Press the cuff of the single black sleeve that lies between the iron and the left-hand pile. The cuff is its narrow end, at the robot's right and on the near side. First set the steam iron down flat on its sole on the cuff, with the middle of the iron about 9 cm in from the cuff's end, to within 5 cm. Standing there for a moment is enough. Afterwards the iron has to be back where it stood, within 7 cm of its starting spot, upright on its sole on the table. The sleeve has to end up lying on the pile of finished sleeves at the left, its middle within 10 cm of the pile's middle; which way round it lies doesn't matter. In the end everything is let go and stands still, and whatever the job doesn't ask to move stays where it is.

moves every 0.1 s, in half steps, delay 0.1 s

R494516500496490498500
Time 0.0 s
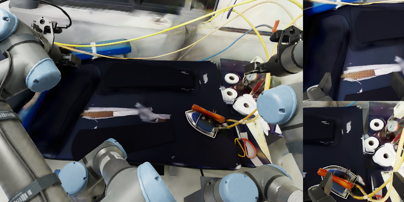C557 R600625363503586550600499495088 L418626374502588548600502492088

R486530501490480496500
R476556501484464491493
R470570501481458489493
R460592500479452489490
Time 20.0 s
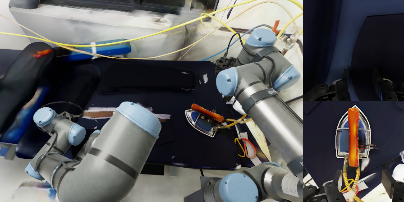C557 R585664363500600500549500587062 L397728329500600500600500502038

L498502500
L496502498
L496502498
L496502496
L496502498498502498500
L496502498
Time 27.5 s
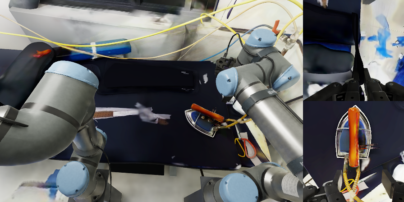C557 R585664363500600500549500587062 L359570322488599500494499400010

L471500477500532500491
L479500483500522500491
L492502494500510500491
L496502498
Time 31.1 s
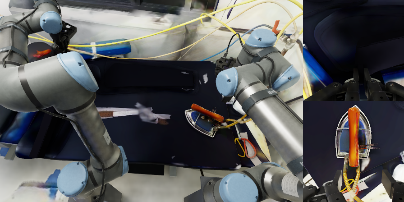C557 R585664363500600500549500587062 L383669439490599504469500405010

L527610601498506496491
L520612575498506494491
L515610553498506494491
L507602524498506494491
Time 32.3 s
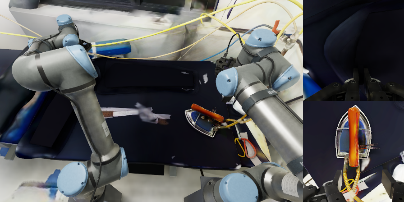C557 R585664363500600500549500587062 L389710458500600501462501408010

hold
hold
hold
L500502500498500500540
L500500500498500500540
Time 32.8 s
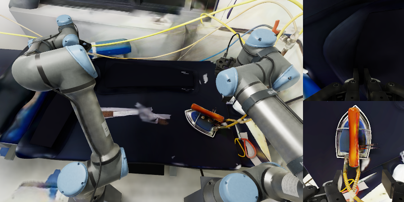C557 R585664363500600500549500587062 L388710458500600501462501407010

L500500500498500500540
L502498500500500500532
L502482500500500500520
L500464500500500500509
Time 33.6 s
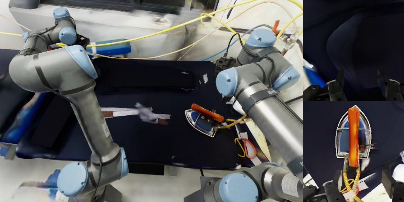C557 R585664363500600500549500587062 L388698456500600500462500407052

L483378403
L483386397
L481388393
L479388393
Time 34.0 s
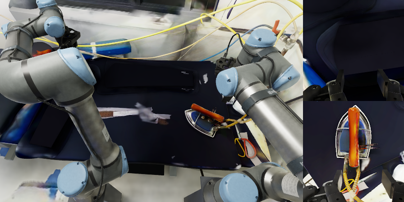C557 R585664363500600500549500587062 L385677440500600500462500407052

L479388393
L481390391
L481388391
L481390391
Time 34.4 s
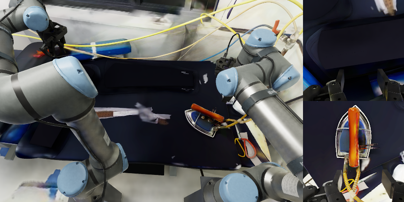C557 R585664363500600500549500587062 L382656420500600500462500407052

L485402405
L486414419
L491438443
L492454458
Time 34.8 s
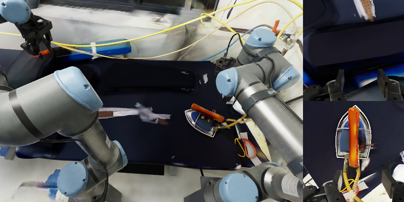C557 R585664363500600500549500587062 L379640403500600500462500407052

L497478480
L498488490
hold
hold
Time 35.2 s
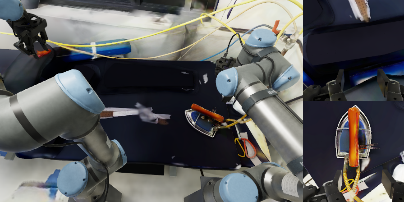C557 R585664363500600500549500587062 L378636400500600500462500407052

hold
hold
hold
hold
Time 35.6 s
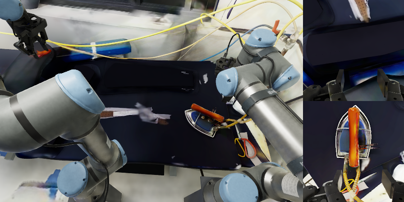C557 R585664363500600500549500587062 L378635399500600500462500407052

hold
hold
hold
hold
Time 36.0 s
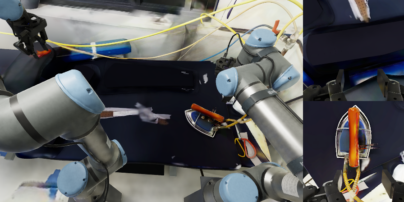C557 R585664363500600500549500587062 L378635399500600500462500407052

hold
hold
hold
hold
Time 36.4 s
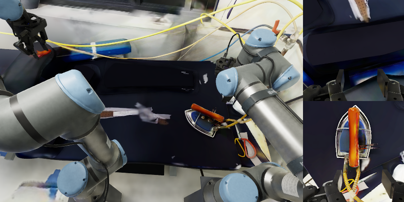C557 R585664363500600500549500587062 L378635399500600500462500407052

done
